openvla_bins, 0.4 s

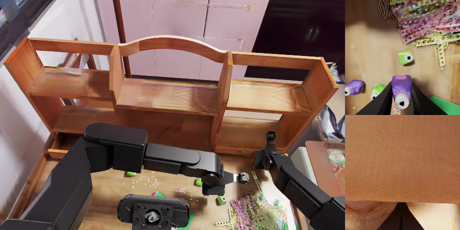R 354 169 947, 1 3 100, 100 7 -2, 0. L 148 252 800, 25 62 75, -11 78 -61, 25. Camera 859, 2 -62 -78

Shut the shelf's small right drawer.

129 125 130 128 128 128 0 128 128 128 126 128 128 37
